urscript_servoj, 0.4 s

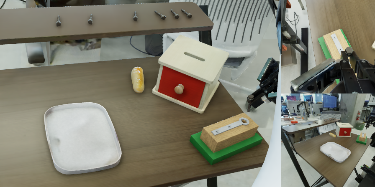R joints -7 43 -36 -94 51 96 29, 535 -239 138, 0 61 -79, 100 -3 -2, 13. Camera -97 213 690, 74 -22 -63, -17 -98 15
servoj([-0.1281, 0.7557, -0.6234, -1.6417, 0.8925, 1.6767, 0.5074])
rq_move(218)

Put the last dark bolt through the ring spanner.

servoj([-0.2769, 0.8736, -0.5522, -1.5055, 1.0122, 1.5683, 0.5200])
rq_move(255)
